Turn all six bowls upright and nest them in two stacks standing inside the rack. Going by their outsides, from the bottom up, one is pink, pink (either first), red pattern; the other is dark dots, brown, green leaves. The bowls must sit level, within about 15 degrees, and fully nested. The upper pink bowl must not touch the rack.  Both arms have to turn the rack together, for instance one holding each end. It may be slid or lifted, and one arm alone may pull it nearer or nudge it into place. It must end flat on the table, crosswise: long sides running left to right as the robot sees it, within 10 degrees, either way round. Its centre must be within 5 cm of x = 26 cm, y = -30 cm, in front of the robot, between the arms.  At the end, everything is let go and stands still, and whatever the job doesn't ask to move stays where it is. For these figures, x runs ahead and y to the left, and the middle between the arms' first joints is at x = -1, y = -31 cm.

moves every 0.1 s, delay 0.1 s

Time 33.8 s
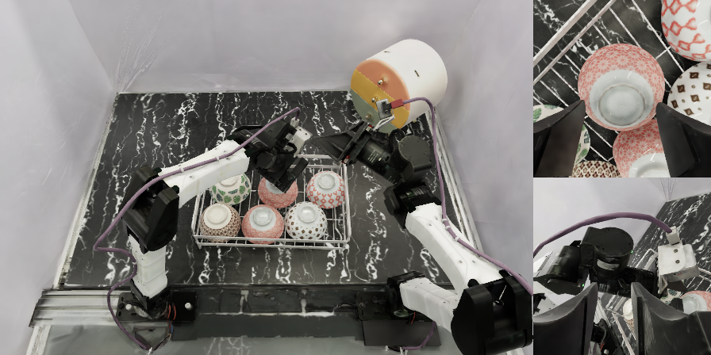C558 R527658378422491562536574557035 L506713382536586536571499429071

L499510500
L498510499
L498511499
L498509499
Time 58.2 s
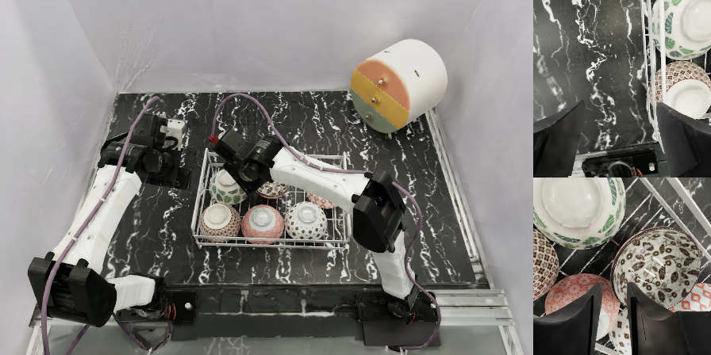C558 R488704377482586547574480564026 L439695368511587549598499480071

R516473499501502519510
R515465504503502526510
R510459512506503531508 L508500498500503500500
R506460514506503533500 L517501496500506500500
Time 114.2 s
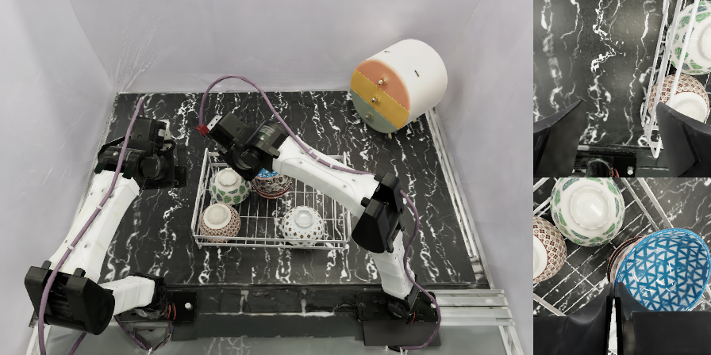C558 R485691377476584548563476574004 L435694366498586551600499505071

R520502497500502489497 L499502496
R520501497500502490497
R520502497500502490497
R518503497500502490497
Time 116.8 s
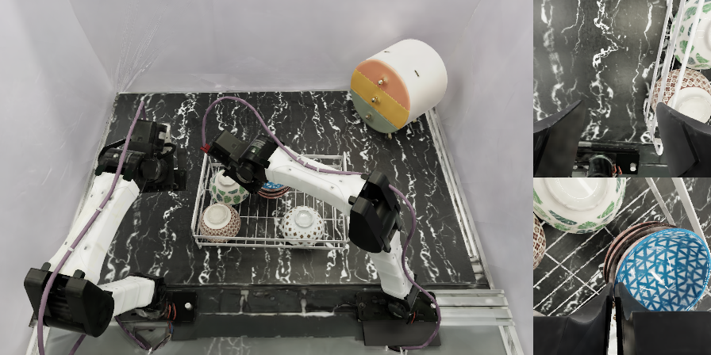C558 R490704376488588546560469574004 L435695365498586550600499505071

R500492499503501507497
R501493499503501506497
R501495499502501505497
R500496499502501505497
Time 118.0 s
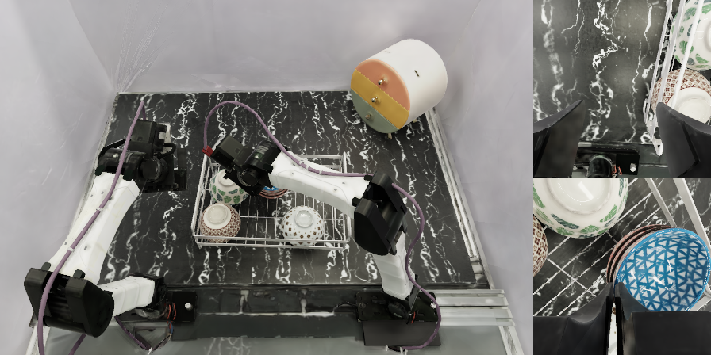C558 R490706376485586548561469573004 L435695365498586550600499505071

R500496500
R500496499
R500496498
R500497498
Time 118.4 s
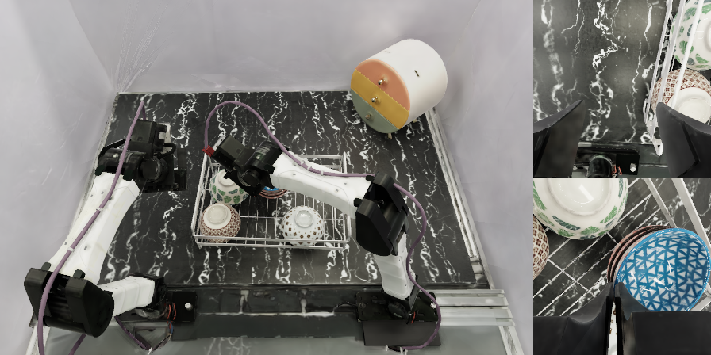C558 R490705376484586549562470573004 L435695365498586550600499505071

R500497499
hold
hold
hold
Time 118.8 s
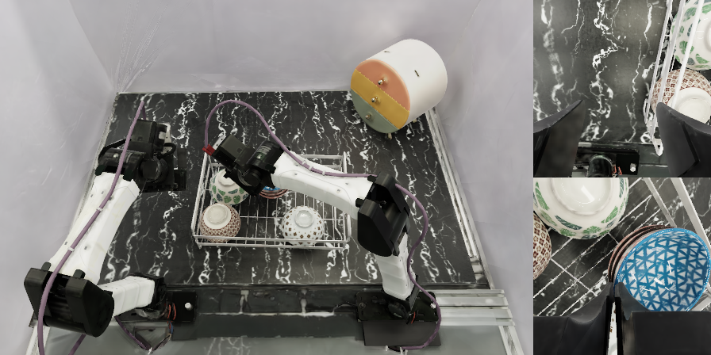C558 R489705375483586549562471573004 L435695365498586550600499505071

R501500499500500499523
R501500499500500499523
R501500500500500499520
hold
R501502500
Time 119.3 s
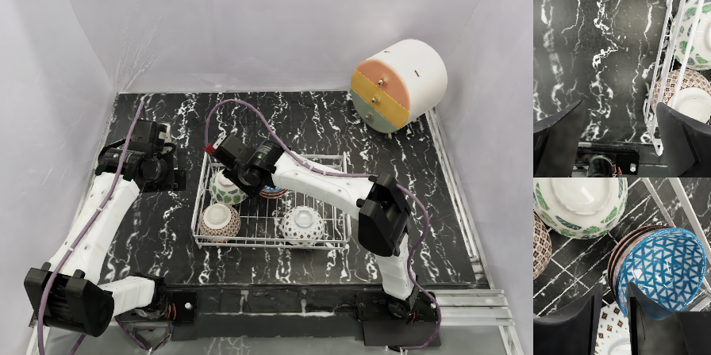C558 R489704375482585549562471573025 L435695365498586550600499505071

R501503499
R502504499
R502504500
R501504500
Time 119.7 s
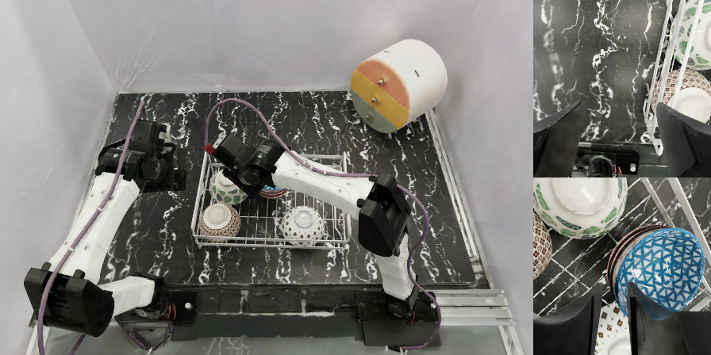C558 R489704375483585549562471573025 L435695365498586550600499505071

R499496498
R498487497
R497475496
R497469494
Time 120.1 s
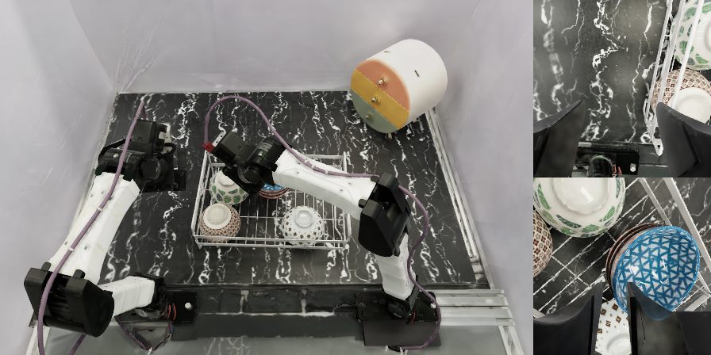C558 R489700375482585549562471573025 L435695365498586550600499505071

R507473495499503505500 L509500499500502500500
R518481497498506511500 L518501498500505500500
R529490500497508516511 L531501496500509500500
R530482504499509523511 L539501495500511500500
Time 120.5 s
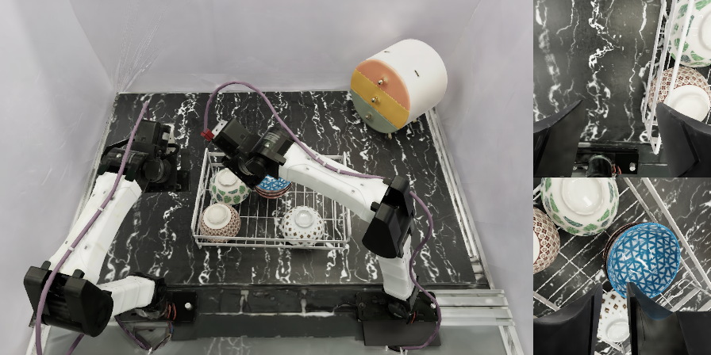C558 R493691374479584550566474571028 L440695364502587550600499499071

R525472511502509530508 L542501494501511501500
R518472512503508532500 L542500495501510501500
R515477512502507532500 L541498496502510500500
R513481512501506531500 L541496498502509500500
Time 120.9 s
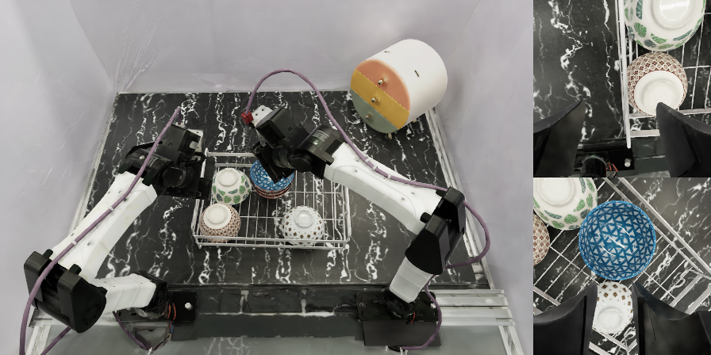C558 R507681376465575556579491561036 L454698361509588547598500482071

R513483512501506531500 L542493500503509499500
R513482512501505531500 L544491501504510499500
R514480511502505532500 L546488502505510498500
R514477512503505532500 L546488501506510498500
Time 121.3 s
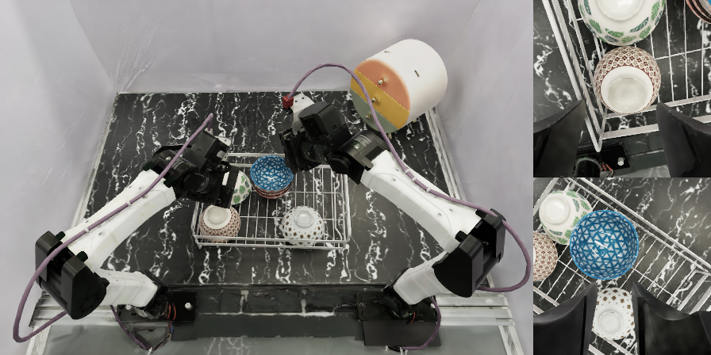C558 R517677380454564561585511552036 L467700358514589543595500469071

R514477511503504532500 L546488501505510497500
R514476511503504532500 L546488501505510497500
R514477511503503532500 L547488502505510497500
R515477511504503531500 L549488501505511497500
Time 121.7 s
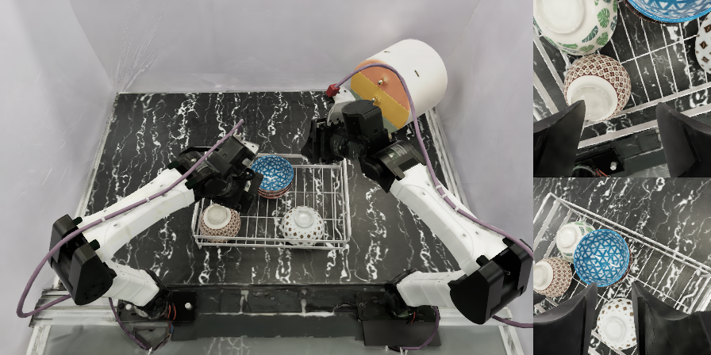C558 R527671383447549569584532543036 L480700357520589542590500456071

R515477511504503531500 L549488501504512497500
R516476510504502531500 L549488500504512497500
R517475510505502531500 L549488500504512497500
R518474509505502531500 L549489498504513497500
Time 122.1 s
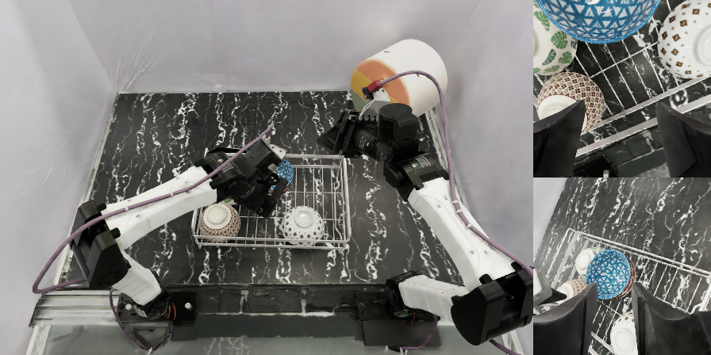C558 R537666386443533576577553535036 L494701355525588539584500445071

R518474508505502530500 L550491497503514497500
R518473508506502530500 L549493497503515497500
R509480505505499522500 L536492499503511497500
R508482504505499520500 L533493498503511497500
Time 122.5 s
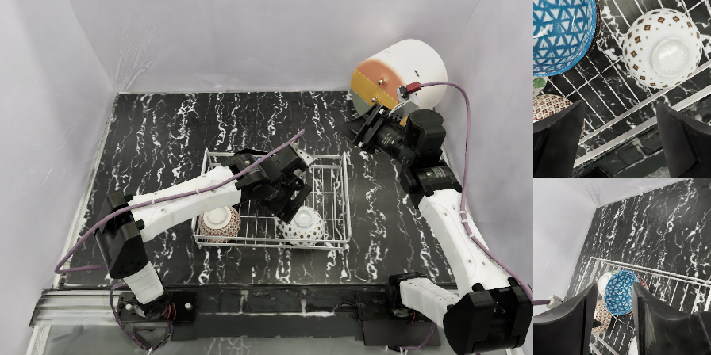C558 R546661389445516582564571529036 L507702354530588536576500435071

R507483504505498518500 L530493499502510496500
R510486504504499518500 L533492499502510496500
R509490503504499514500 L528492499502508496500
R502494501504498509500 L522495499502508497500
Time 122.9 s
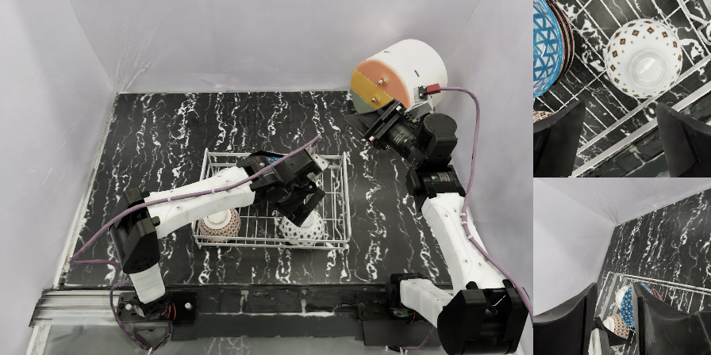C558 R550657391446506584554579529036 L514704353533588534571500430071

R496497499503496505500 L518495499503507497500
R495499498503496502500 L517496500503507496500
R496501498502496501500 L517497500502506496500
R496503499502496501500 L516498500502506497500
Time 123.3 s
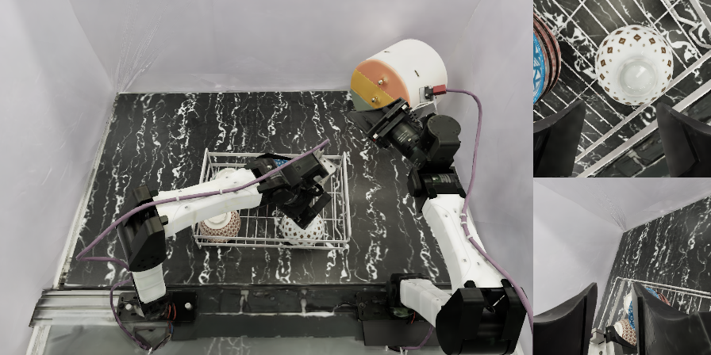C558 R550655391445503584550581530036 L517705353535588533568500427071

R497503499502497501500 L514500500501506498500
R498503500 L513501499501506498500
R500502501 L513499498501506498500
R501500502 L511496499502505497500
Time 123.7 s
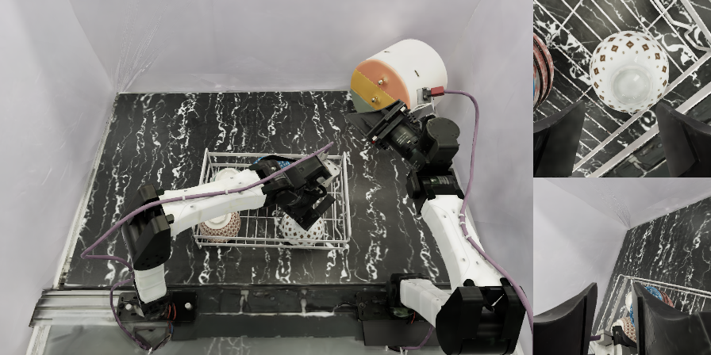C558 R549656390443500582549581533036 L519707353536588531565500424071

R501502502 L509495499502504498500
R501503502 L507495499501503498500
R500504502 L505496499
R500504502 L505496499
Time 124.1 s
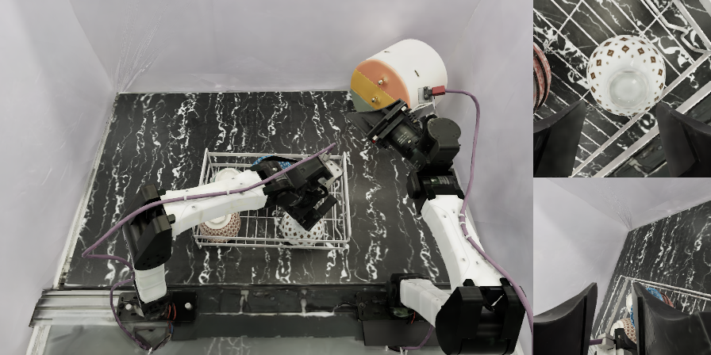C558 R549655390443499582549580534036 L520707353538587531564500423071

R500503501 L505496499
R500502501 L505496499
L504496500
L504496500
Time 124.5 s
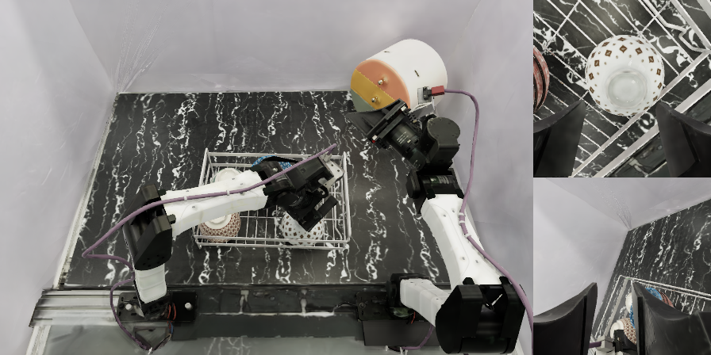C558 R549656390443500582549581534036 L520707352538587531563500422071

L503495501
L502495501
L502496501
L500498501
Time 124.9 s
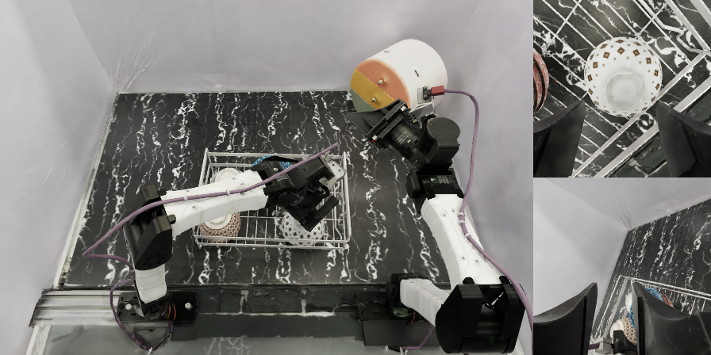C558 R549656390443500582549581534036 L521706353539587531563499422071

hold
hold
hold
hold
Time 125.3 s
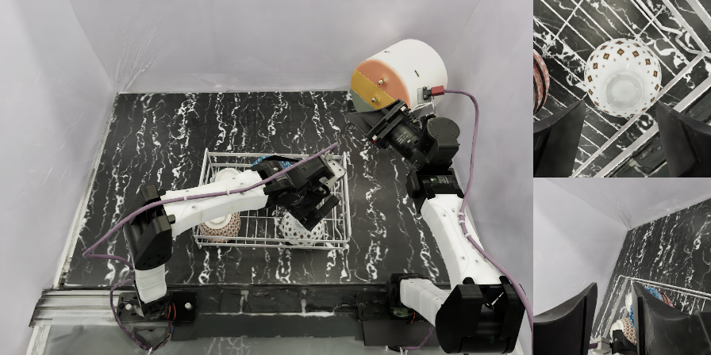C558 R549656390443500582549581533036 L521706353539587531563499422071

hold
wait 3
L500505500
L501510500
L501515500
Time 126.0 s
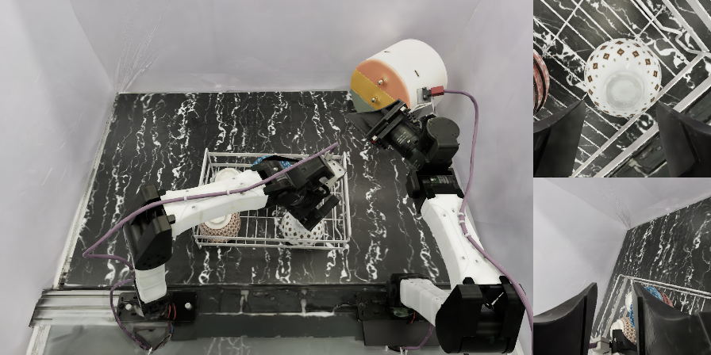C558 R549656390443501582549581533036 L521706353540586531563499422071

L500519500
L498523498
L498522498
L498520498
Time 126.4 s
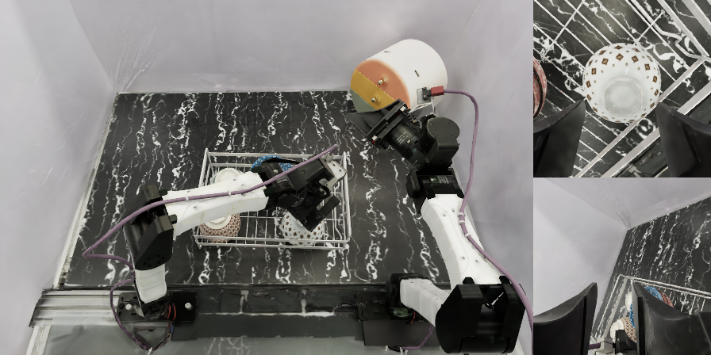C558 R549656390443501582549581533036 L522708353541586532563499422071

L498520498
L498521498
L497521498
L497518498
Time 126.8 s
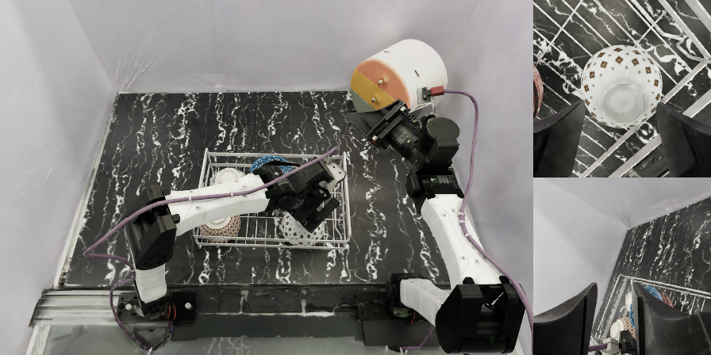C558 R549656390443501582549581533036 L523710354541585532563499422071

L496515497
L496513497
L496512497
L496513497499500503500
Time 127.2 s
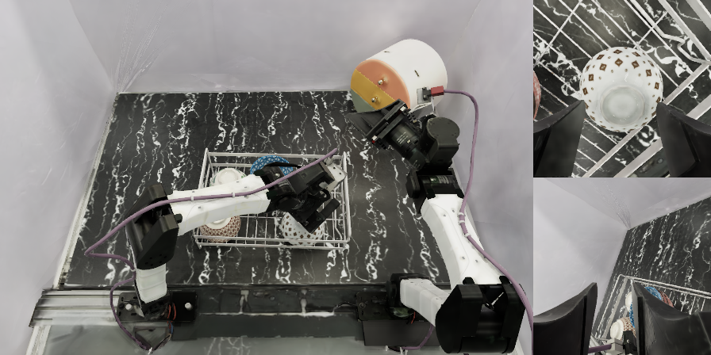C558 R549656390443501582549581533036 L523712354541585532563499422071

L496511497
L497508498
L499503499
L500500500
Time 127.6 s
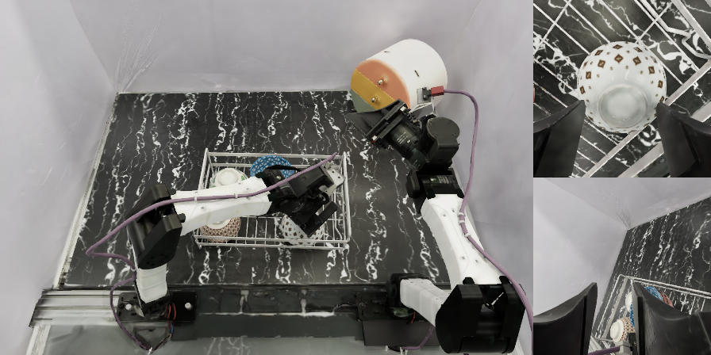C558 R549656390443501582549581533036 L522715353539587531563499422071

hold
hold
L500499500500499500489
L500499500500499500489
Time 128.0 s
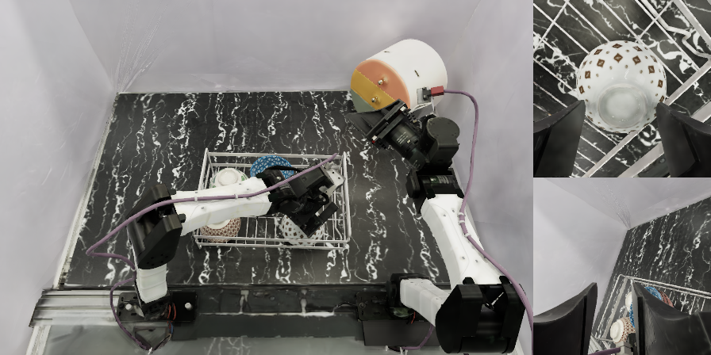C558 R549656390443501582549581533036 L522715353539587531562499422070

L500499500500499500485
L500499501500499500492
L500499501500499500488
L500499501500499500490
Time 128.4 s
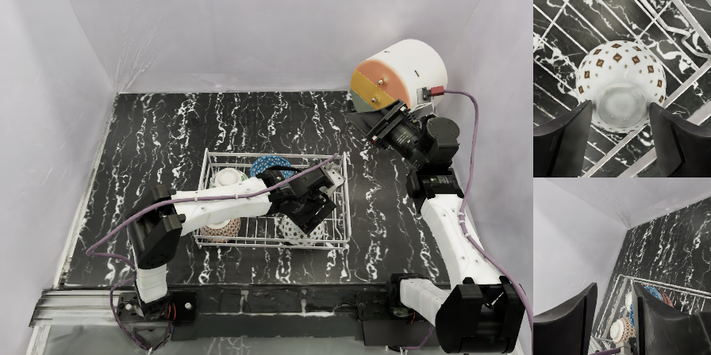C558 R549656390443501582549581533036 L522715353539587531562499422056

L500499500500499500484
L499501500500500500489
L499496500500500500487
L499491500500500500487
